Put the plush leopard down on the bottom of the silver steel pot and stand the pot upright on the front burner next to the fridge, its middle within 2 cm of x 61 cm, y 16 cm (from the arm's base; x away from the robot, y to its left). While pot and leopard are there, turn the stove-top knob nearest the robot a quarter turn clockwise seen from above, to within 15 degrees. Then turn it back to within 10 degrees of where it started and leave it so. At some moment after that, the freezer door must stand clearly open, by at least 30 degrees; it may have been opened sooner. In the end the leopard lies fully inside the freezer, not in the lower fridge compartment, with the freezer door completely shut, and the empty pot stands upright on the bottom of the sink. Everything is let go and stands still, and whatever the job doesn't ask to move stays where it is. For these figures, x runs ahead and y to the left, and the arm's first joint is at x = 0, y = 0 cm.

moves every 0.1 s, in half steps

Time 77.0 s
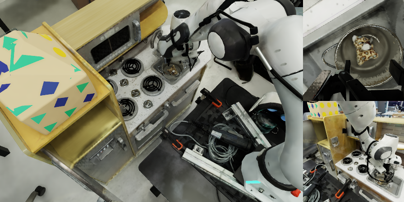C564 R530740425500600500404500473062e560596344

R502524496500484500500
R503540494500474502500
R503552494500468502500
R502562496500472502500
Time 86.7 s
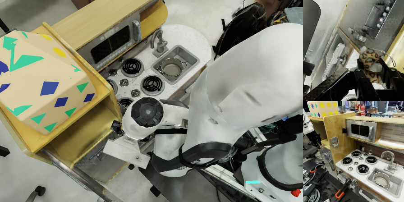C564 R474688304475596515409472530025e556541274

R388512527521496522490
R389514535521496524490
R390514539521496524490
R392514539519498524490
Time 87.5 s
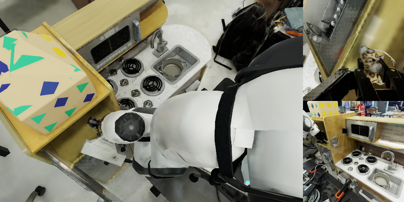C564 R448690313458586529415451522025e539555263

R434508518510498515490
R445508514508498513490
R453512513508500513490
R461514512507500511490
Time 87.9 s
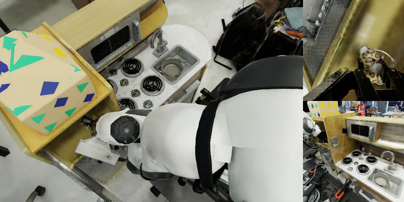C564 R442691315454583532418446519025e535560260

R467516510507500511490
R471516507505498509490
R473516507505498509490
R473514507505498509490
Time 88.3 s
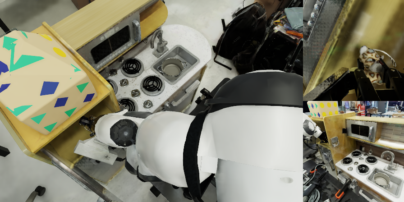C564 R439693316451580535419444517025e532564259

R473514509505500509490
R476512505503500508490
R482510502503500506490
R486506500
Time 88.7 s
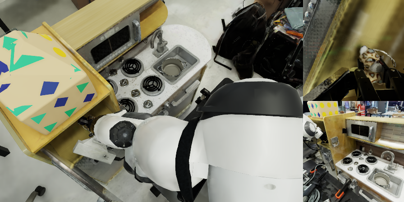C564 R437694317450579536420442517025e530567258

R490502499501498506529
R492502497501498506529
R494502499500498504529
R496504498498500502522
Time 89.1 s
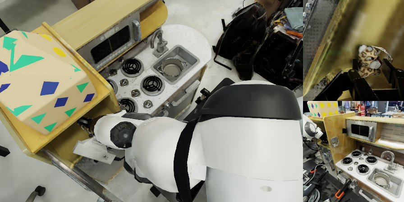C564 R436694317449578536421441516045e530568257

R496504498498500502513
R496502498498500502505
hold
hold
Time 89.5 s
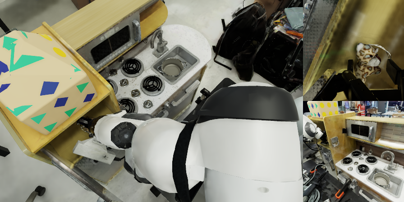C564 R436694317448577536422440516054e529569257

hold
hold
hold
hold
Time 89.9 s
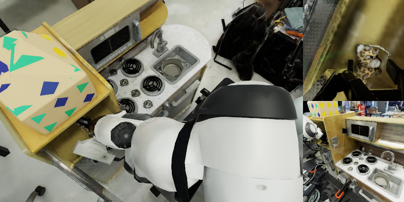C564 R436695317448578536422440516054e529569258

hold
hold
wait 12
R520480486495498493500
R541464469490494485500
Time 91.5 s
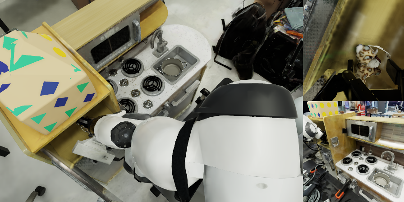C564 R436694317448578535421440516054e530567259

R563448453485492476500
R582436442480492470500
R588432440478492468500
R590436439478492470500
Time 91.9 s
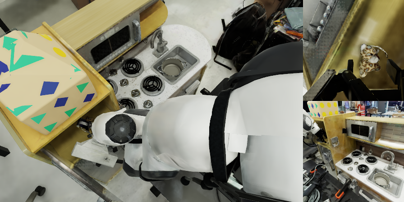C564 R442686310456586527415451518054e540555263

R590442441479492472500
R590450443481492472500
R587458448483492474500
R581462452485492474500
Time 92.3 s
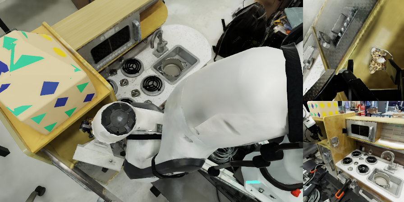C564 R452678301466592517409463518054e552543269

R563476469490496481500
R547488485492498487500
R534500496497500492500
R526510501497502492500
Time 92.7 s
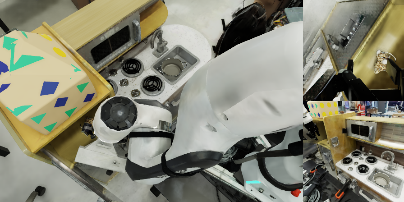C564 R456675298469594513407467517054e558539272

R523514503499502494500
R520512502499502494500
R516508502
R510504503
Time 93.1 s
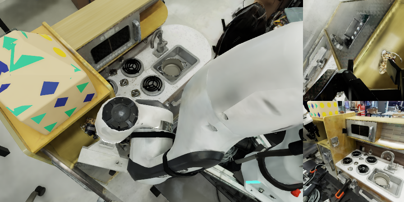C564 R458676298472595513406470517054e558539272

R504500504
hold
hold
hold
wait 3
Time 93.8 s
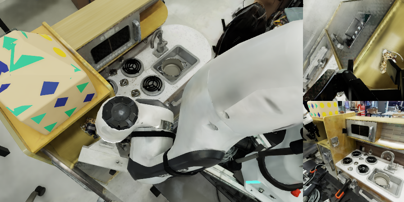C564 R458676298472595513406470517054e559539272

hold
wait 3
R512474479495498493460
R523448457490494487460
R534412432484490480460
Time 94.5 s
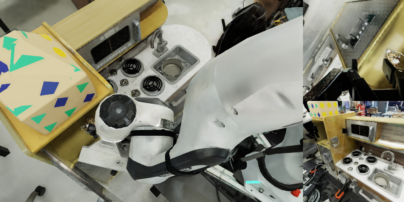C564 R461674296477597511405475518038e562537273

R538384411477486476460
R539368399475484477466
R538364395475484477475
R527370388484486482484
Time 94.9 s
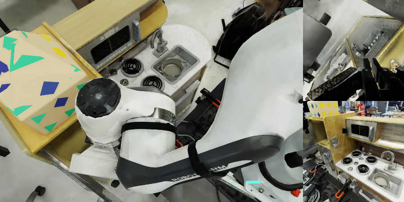C564 R468656283490599500401490513003e577532275

R513378384490490485493
R494388378499494490500
R480396375505498493500
R467418387511502495500
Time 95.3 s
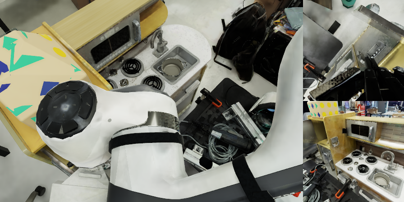C564 R470638267495600499400495508000e586530275

R460438398514502496500
R464468432510504499500
R458490434512504497500
R452504429514504496500
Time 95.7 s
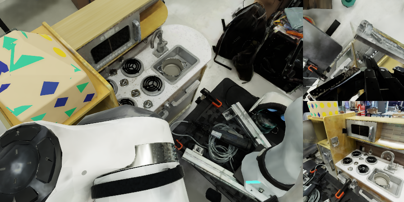C564 R468630256496600505400495508000e585530273

R444522416517502494500
R439538406519500494500
R447566424521500494500
R458590446521500494500
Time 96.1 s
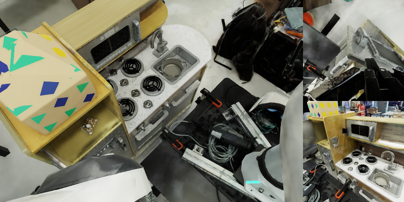C564 R464633247498599515400497506000e577532268

R474598481519500494500
R489596505517498494500
R501566528510496497500
R515542541506492499500
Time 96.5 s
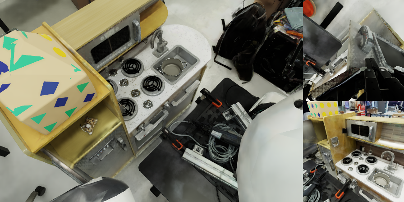C564 R465644249502597525400501504000e571534265

R524524556502490502500
R532516565500486502500
R536510570500482500500
R534508573500478500500
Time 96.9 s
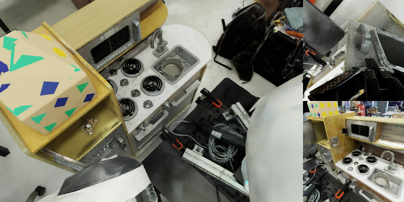C564 R470646261502596528400502500000e575533268

R530508573500476500500
R525508574500474498500
R517510577500474498500
R511510577500474498500
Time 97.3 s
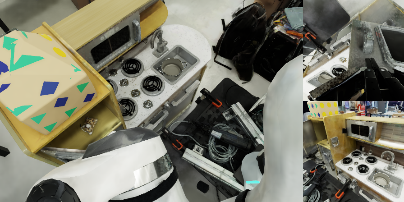C564 R474646274502595531401505490000e580531272

R501510578506470499500
R495512577510466501500
R487512576514460502500
R482514574519456504500
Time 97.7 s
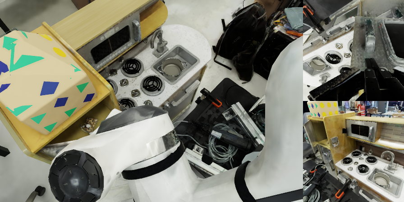C564 R474646288497592539403507476000e582531274

R474514575521454506500
R470514574521452506500
R464514571521452508500
R463514565519454508500
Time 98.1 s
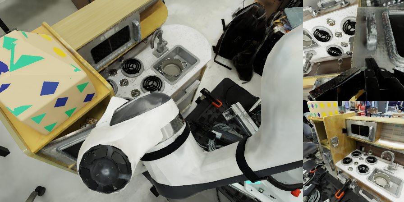C564 R471646301485585550410509457000e583531275

R469514544513464507500
R469514532509468505500
R468512524509472505500
R466512520507472505500
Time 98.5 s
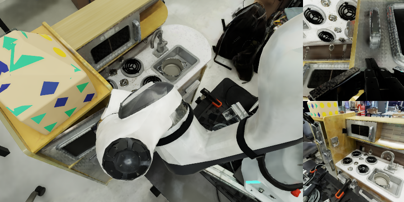C564 R468646309475580554417511446000e583531277

R471514511502480504500
R473518507500484504500
R472518505500486502500
R472520503500486502500
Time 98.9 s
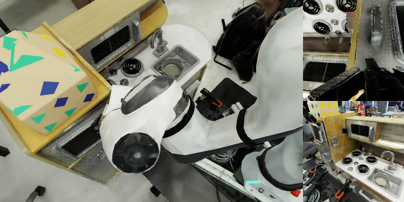C564 R466646312470578555421512440000e583531277

R472522503500486504500
R470522503500488504500
R470522505498488504500
R472522501496490502500
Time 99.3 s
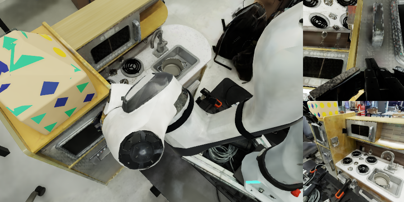C564 R464646315467576556424513437000e582531278

R475520497496494502500
R477520493494496503500
R477520489494496503500
R477520489494496503500
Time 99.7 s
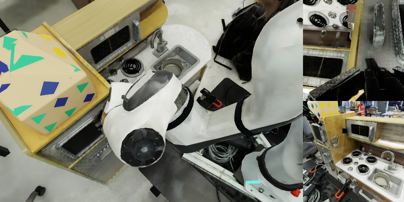C564 R464646315466576556425513436000e582531278

R477520489494496503500
R481518492
R483512496
R490506497
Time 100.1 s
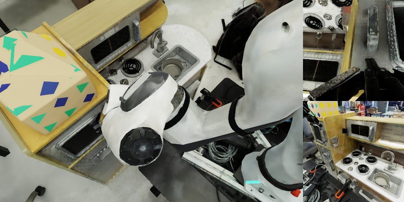C564 R462649314464577553425511434000e579531278

R494500499
R498496500
R498494500
R500494500
R500494500
R500494500
R500494500
R500494500
R500494500
R500494500
R511482489
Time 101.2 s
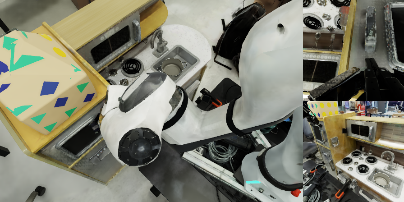C564 R461649313464577553426511434000e579532278

R524472477
R542456463500502500540
R563450449500502496540
R574458447499502494540
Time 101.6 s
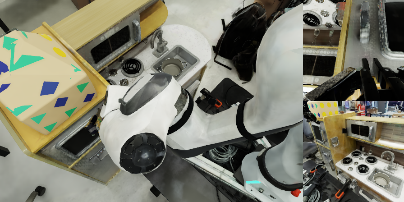C564 R462642309462575554425509434015e584531277

R577466449499500492540
R566484464499500492540
R556500478499500490540
R545512485499500490540
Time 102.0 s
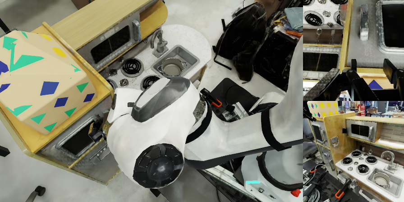C564 R466636305461575554425508435048e592530277

R537516488499500490539
R533518488499498490531
R531516488499498490522
R527512489499498492514
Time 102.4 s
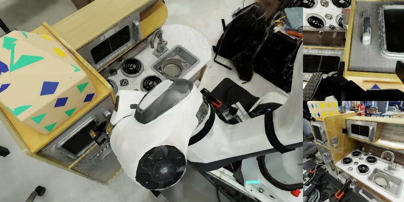C564 R469638305463576554425510435081e593529277

R519506494499500494506
R510502497
hold
hold
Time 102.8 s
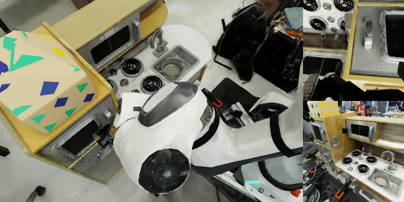C564 R471639304465577554425511435084e595529277

R496500504
R496500502
hold
hold
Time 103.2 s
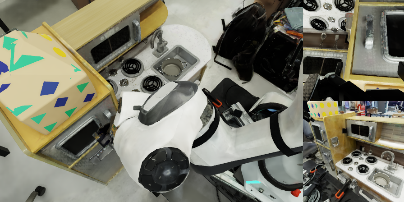C564 R471639304465577554425512435084e595529277

hold
hold
hold
hold
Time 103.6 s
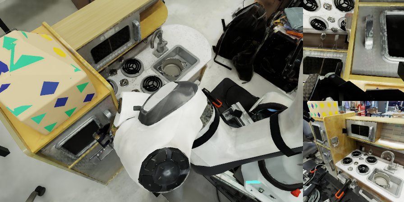C564 R471639304465577554425511435084e595529277

hold
hold
hold
hold
